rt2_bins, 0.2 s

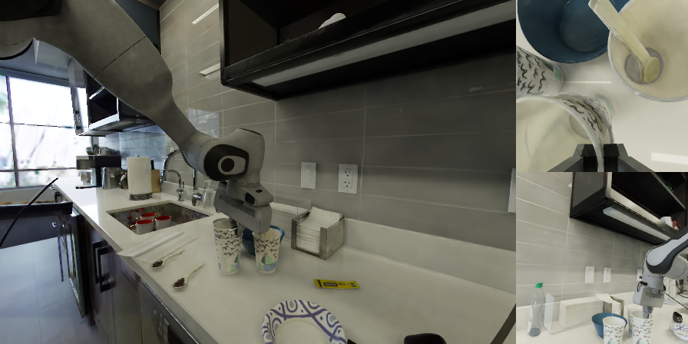R 567 34 135, 0 20 -98, 0 -98 -20, 4. Camera 170 -403 360, 74 66 -9, 67 -75 0

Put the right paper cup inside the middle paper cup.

0 128 128 128 128 128 128 235
